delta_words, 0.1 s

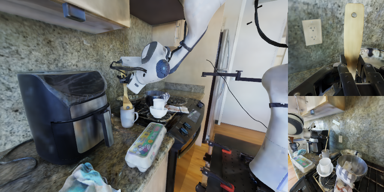R -122 102 719, -57 26 78, 81 -2 59, 23. Camera 385, 0 26 97, 100 -1 0

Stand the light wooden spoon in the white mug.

R left 11 down 35 away 9 tipnear 2 tipright 2 close 23
